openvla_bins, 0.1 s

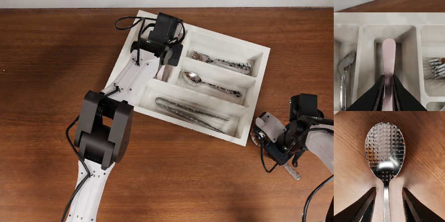R 306 110 913, -7 28 96, 74 -62 24, 41. L 4 -190 991, 16 -21 96, 95 30 -9, 14. Camera 903, 2 -34 -94

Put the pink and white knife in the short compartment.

128 128 128 128 128 128 114 128 128 128 128 128 128 0
